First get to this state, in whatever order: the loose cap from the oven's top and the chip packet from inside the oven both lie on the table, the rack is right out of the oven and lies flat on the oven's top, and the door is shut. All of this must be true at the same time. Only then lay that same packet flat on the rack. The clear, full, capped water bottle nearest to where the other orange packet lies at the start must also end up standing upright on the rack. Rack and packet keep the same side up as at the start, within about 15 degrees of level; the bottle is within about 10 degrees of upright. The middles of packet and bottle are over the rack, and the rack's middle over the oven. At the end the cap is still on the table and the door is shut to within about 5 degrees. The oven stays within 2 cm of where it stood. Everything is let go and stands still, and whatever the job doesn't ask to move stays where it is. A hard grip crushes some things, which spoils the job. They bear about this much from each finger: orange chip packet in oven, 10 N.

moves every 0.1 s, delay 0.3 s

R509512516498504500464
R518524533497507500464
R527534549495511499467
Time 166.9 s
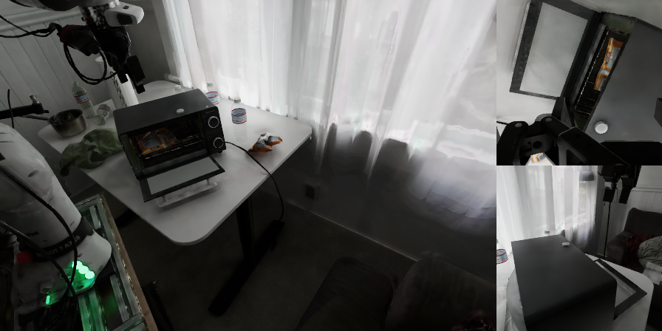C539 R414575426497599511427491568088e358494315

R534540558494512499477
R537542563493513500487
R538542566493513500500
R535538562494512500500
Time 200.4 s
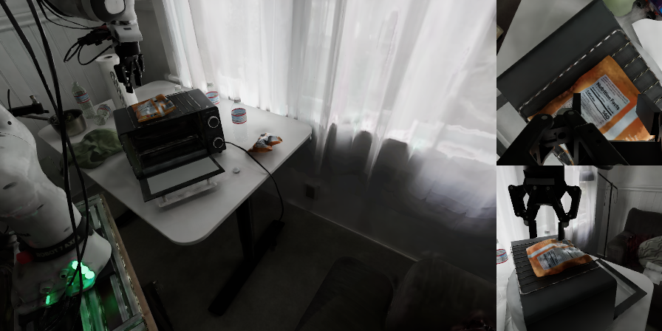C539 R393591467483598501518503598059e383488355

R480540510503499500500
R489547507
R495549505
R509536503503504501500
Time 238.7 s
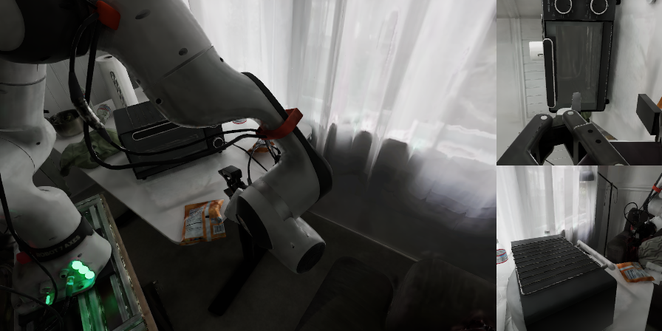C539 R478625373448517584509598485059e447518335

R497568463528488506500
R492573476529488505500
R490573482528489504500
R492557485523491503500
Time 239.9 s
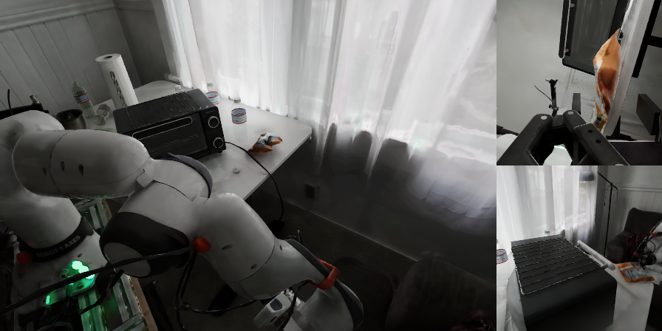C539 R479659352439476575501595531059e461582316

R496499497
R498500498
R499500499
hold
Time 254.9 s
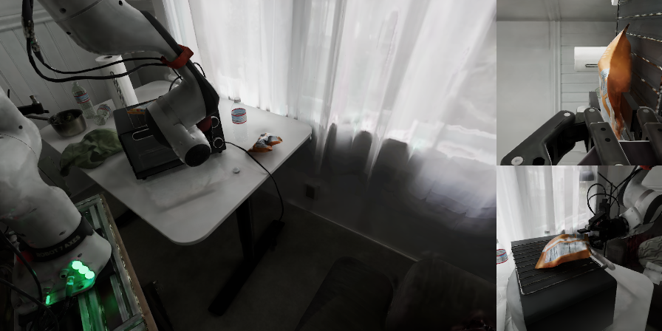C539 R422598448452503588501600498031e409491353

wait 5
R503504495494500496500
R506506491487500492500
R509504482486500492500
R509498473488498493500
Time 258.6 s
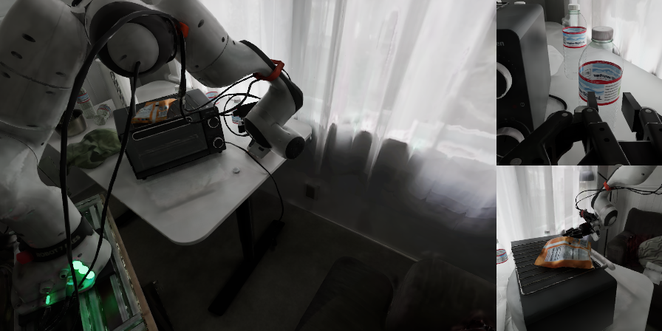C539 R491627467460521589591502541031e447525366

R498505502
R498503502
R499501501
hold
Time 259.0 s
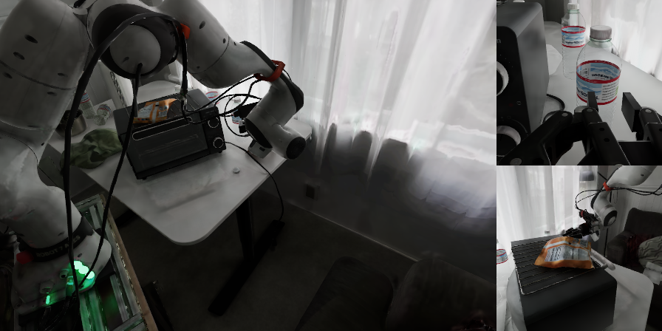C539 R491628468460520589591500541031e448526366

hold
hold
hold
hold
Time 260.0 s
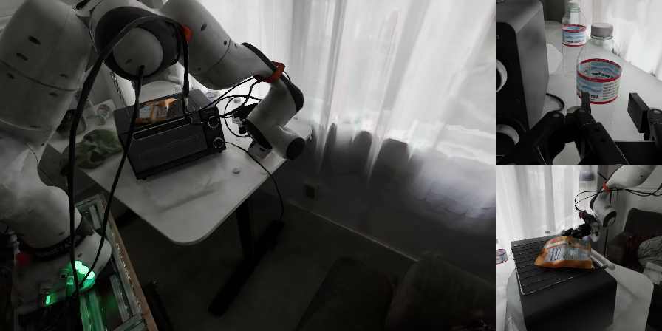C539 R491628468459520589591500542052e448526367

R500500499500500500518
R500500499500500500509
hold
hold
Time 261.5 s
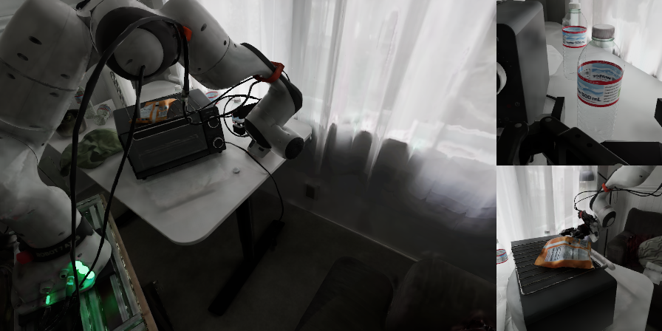C539 R488629472459520589591500542088e448527368

R494510528
R496508525
R497508522
R498507519
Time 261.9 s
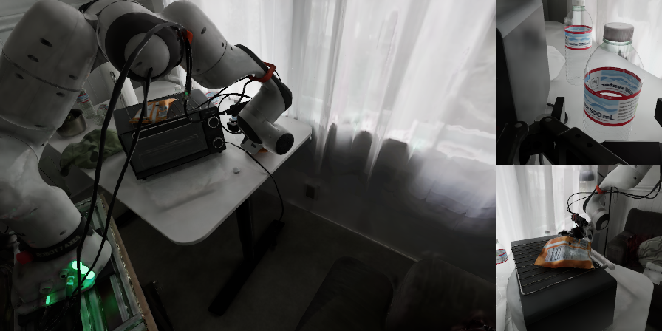C539 R483631481458520589591500543088e447529372

R498506518
R498506517
R498505516
R498505516
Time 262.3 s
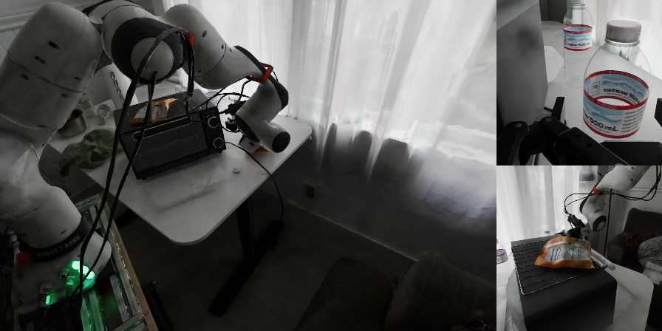C539 R481633485458520589591500542088e447531374

R499505515
R500504512
R501504510
R501503508
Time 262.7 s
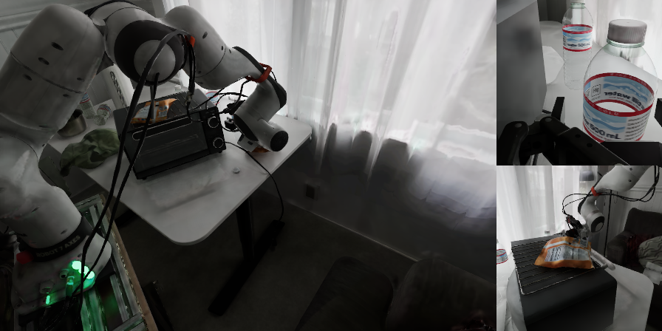C539 R480633487458520589591500542088e447532375

R502503508
R501503508
R501503507
R500502505
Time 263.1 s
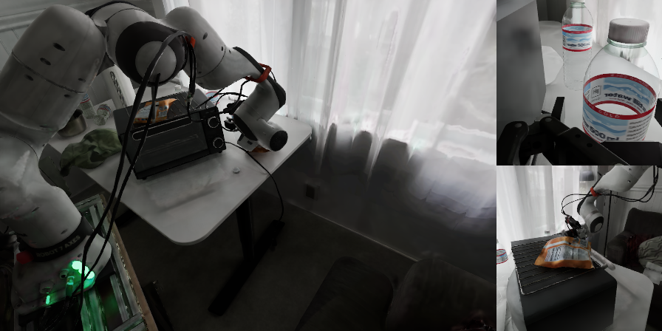C539 R480634488459520589591500542088e447532376

R500501503
hold
hold
hold
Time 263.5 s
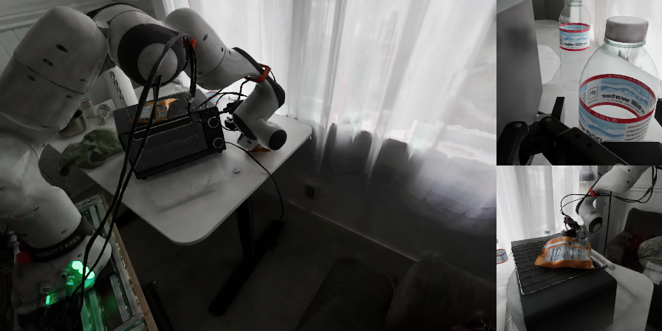C539 R480635490459520589591500542088e447533376

hold
R500500499500500500460
R500500499500500500460
R500500499500500500460
R500500499500500500460
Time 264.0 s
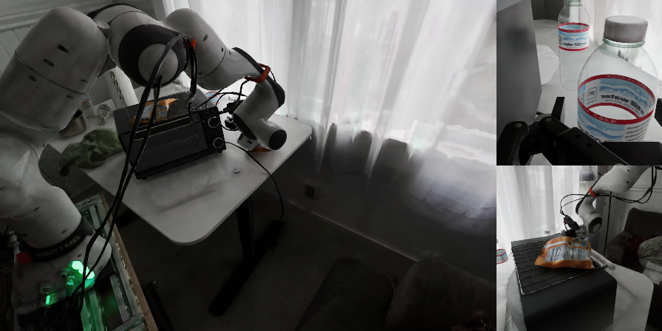C539 R481635490459520589591500542086e447533376

R500500499500500500460
R500500498499500500460
R500500498499500500460
R500500498499500500460
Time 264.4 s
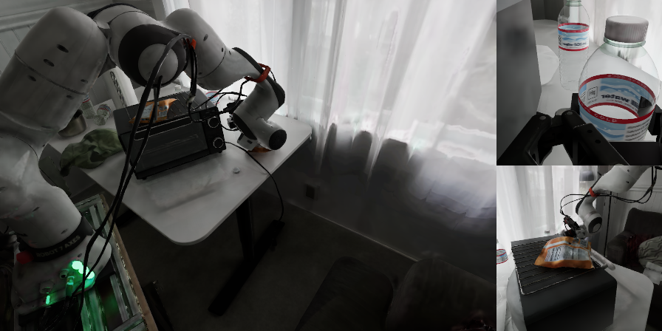C539 R481635490459520589591500542060e447533376

hold
hold
hold
hold
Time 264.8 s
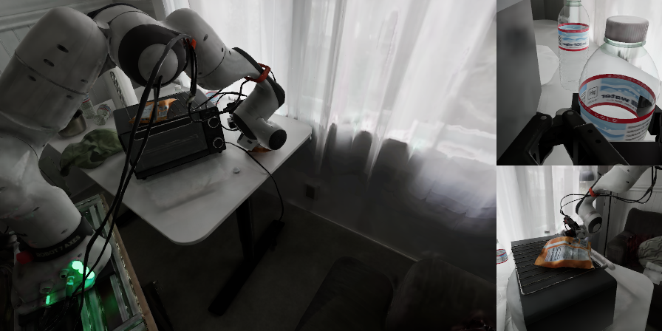C539 R481634490459520589591500541060e446533376

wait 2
R500490498
R500480498
R499473498
R498466499
R495464500
R494466500
R493473499502498502490
R493479499502498502490
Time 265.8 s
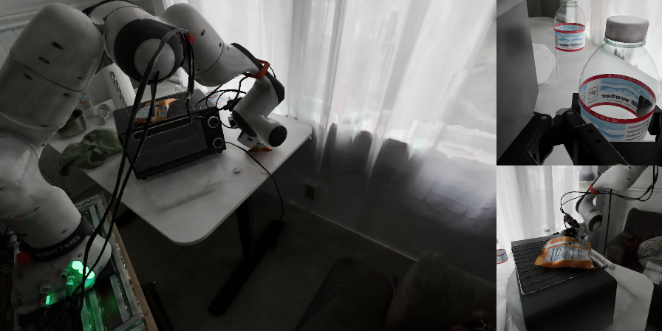C539 R482631490461523589592499540060e445530376

R493483500502498502490
R494483500502498502490
R495483501502498502490
R495483501502498502490
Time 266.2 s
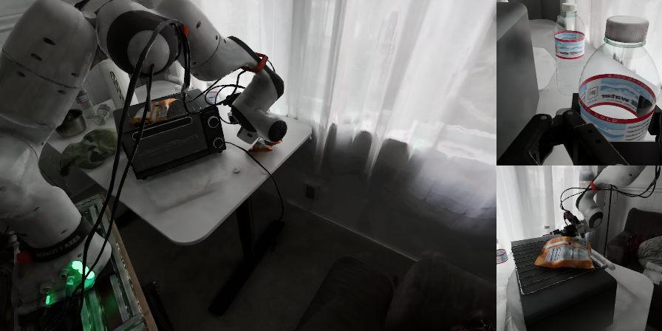C539 R482629489461523589592499540060e444528375

R495485500502498502490
R495490500
R496496499
R498500499
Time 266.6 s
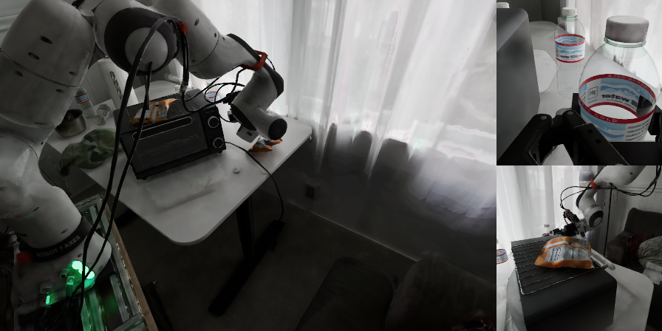C539 R482626490461522589591500540060e444527375

R499502499
hold
R502501500
R502501501
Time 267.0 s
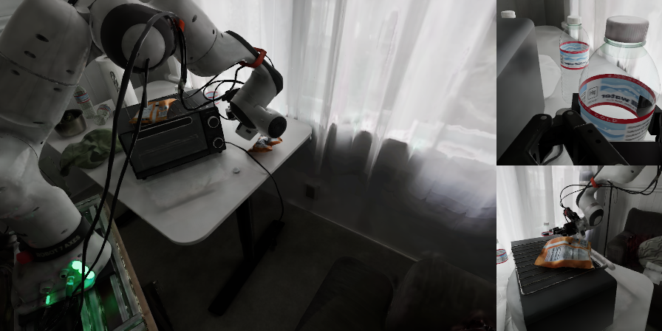C539 R480624490459521589591501542060e443526374

R502501501
R501501502
R501501502
R501501502
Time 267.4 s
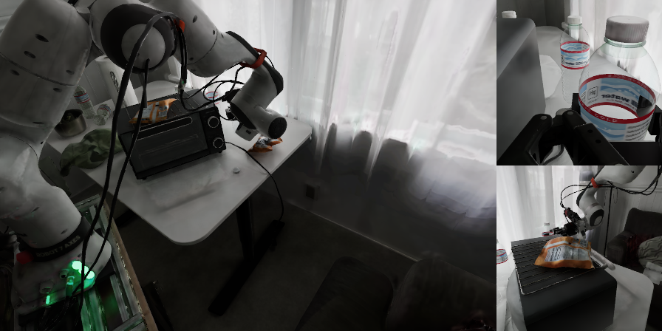C539 R480624489459521589591501542060e443525374

R501502501
R502502501
R502502501
R500479502
R499456502
R498434502
R496420501
R493415497
R489416494
R485422492
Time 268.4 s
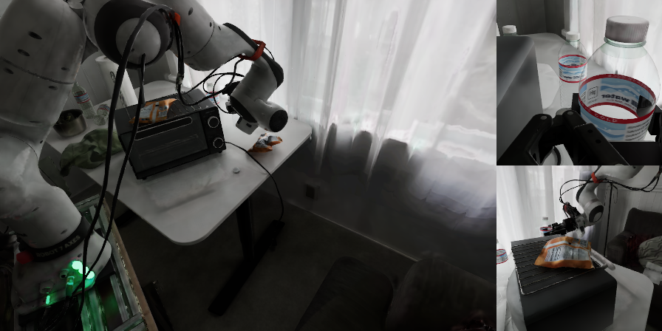C539 R482612492459519589591499542060e440520372

R483427491
R474438492
R467447492
R454461493
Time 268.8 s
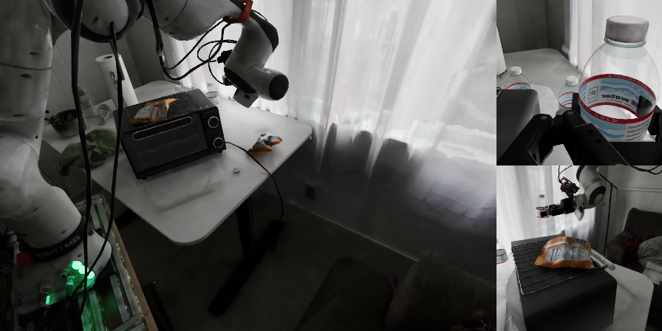C539 R480587493458519589590499543060e432509368

R445472494498502501490
R435483496498503501490
R430491497498505500490
R427496498498506499490
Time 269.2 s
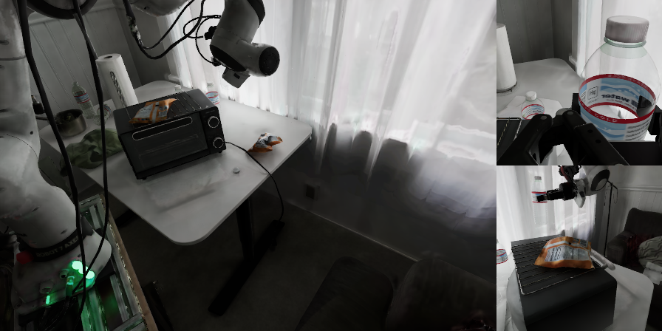C539 R469574493456519588589499545060e422501364

R426497497498506498490
R427497495498507497490
R429497494499507497490
R439498493499507497490
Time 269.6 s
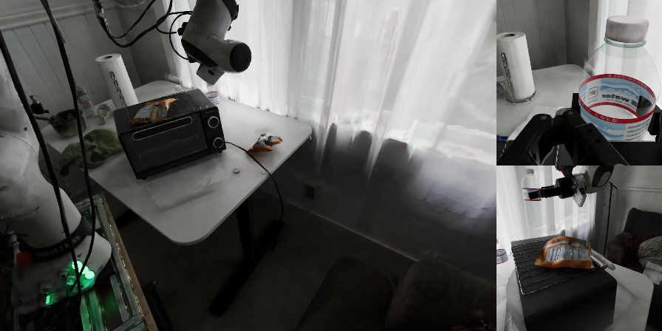C539 R447572495454518587588502547060e411495361

R448499493499506497490
R468505493499506497490
R483511494499506497490
R497516495500506498490
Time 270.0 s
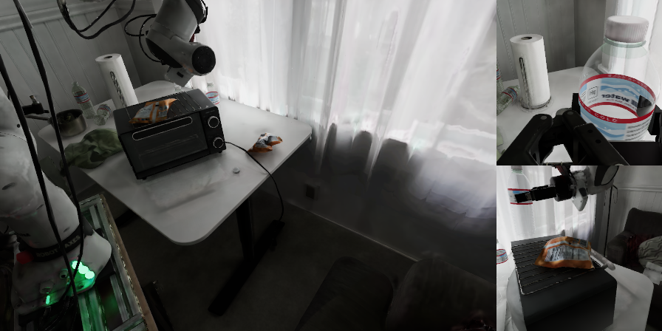C539 R424573495454519587589502546060e401491359

R504518497500506498490
R507515499500506498490
R508513501500506498490
R508509503500505498490
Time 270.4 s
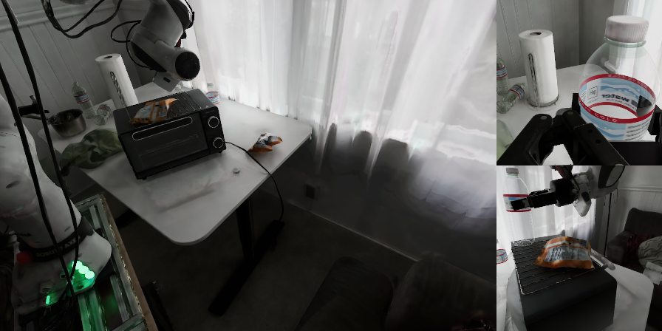C539 R418577493455520587589501546060e398490358

R508507503500505498490
R508505503500505499490
R508503503500505499490
R508501503500505499490
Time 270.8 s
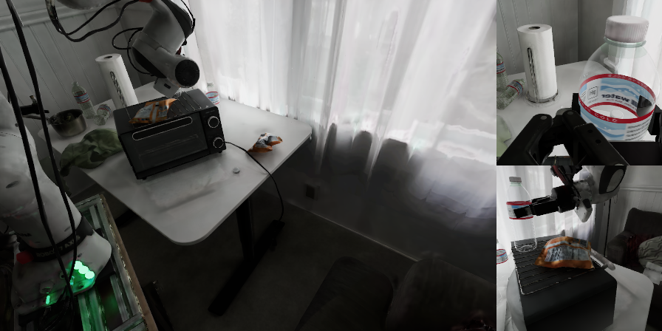C539 R418581493455520587589501546060e400490359

R508500503500505498490
R508499503500505498490
R508499503500505498490
R506499502500504499490
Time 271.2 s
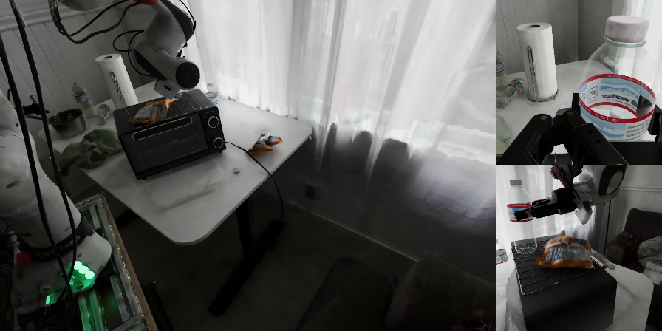C539 R418582493455520587589502545060e400491360

R503499501
R502499500
hold
hold
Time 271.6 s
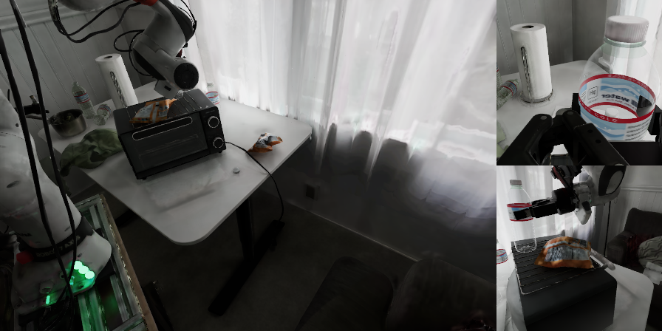C539 R420582494459520589591501542060e400491360

hold
hold
hold
hold
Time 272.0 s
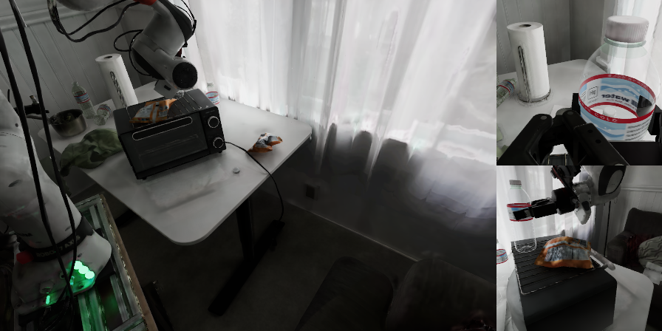C539 R420582494459521589591500541060e400491360

hold
hold
R499499499500500500529
R499500499500500500529
R498500499500500500529
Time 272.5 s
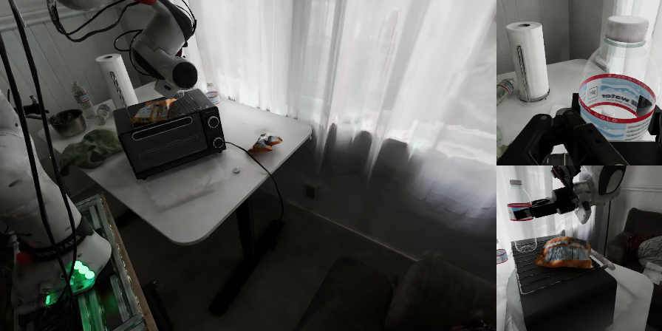C539 R421582494460521589591500541060e400490359

R498502499500499500521
R498506498499499501512
R498509498
R498509498
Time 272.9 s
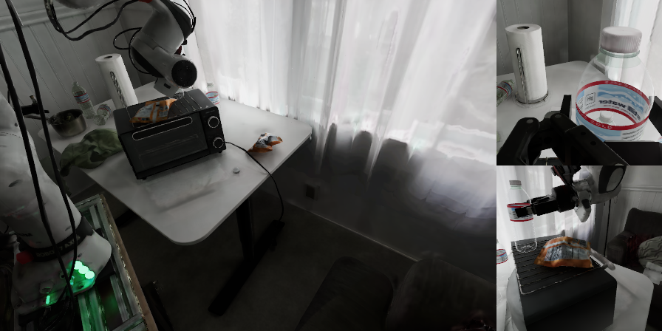C539 R421579494460520590591499541085e399490359

R499507499
R500505501
R500503502
R501502502
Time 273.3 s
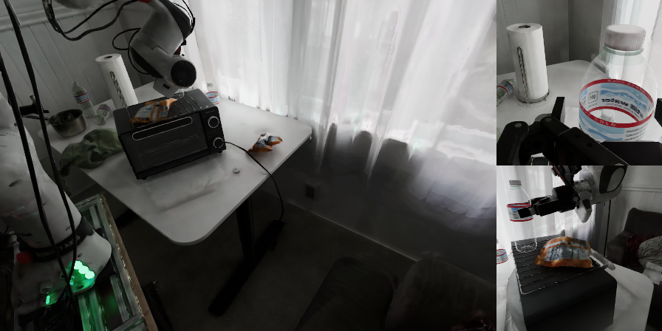C539 R420581493460521589591500541088e399490359

hold
R501499502
R501498502
R501498502
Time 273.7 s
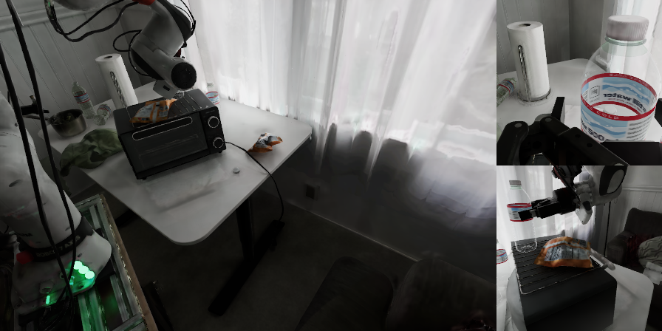C539 R420582493460521589591501541088e399490359

R507495488
R512492475
R519487461
R522483450
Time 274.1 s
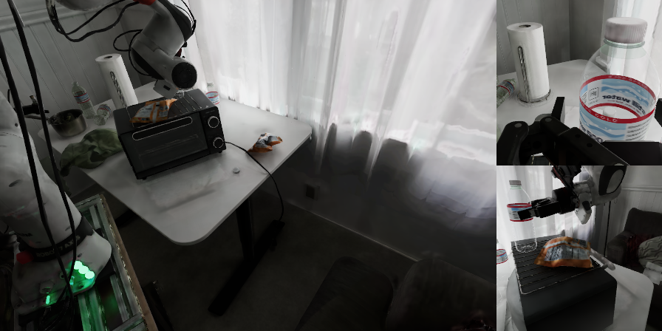C539 R420582494459520589591500542088e399490359

R519478445
R515475445
R509478453
R504481461
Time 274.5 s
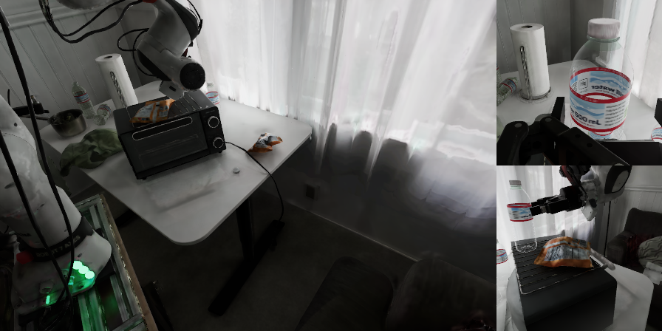C539 R428579485458520589591500542088e398489355

R499488472
R496493481
R495497487
R496498490
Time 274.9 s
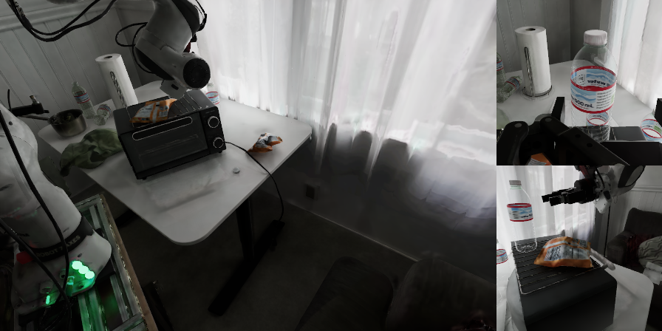C539 R432573475459520589591500542088e392487349

R497498491
R498497492
R499497494
R499498496
